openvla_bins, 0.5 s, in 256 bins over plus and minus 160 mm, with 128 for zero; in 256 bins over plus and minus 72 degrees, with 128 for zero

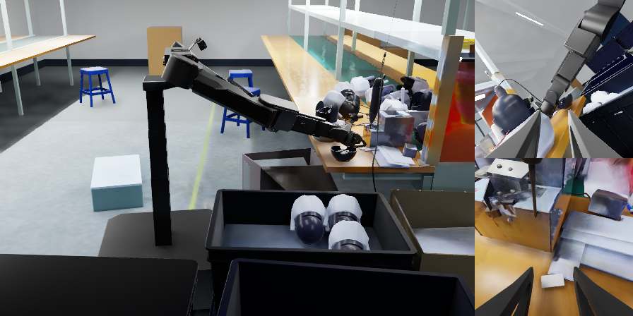R 536 -65 2001, 88 30 37, 27 33 -91, 44. L 216 -191 2206, 18 -10 -98, -66 72 -20, 29. Base. Camera 658, 0 -94 -34

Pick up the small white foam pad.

126 134 127 127 126 131 114 128 128 128 128 128 128 77 128 128 128
